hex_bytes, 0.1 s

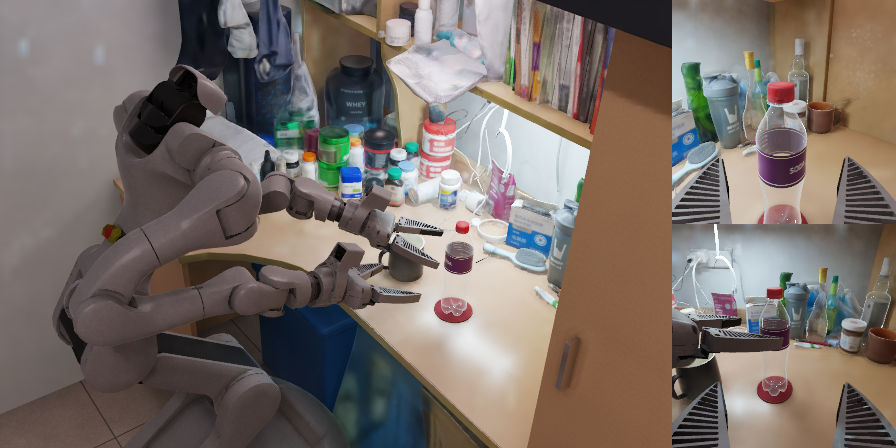R 136 1061 1324, 77 37 53, 57 -2 -82, 119. L 238 1067 1461, 93 31 -18, -18 0 -98, 119. Camera 1256, 0 56 83, 100 0 0

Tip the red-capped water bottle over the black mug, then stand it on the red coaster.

80080080080080080001E8257FE7E080080080000A
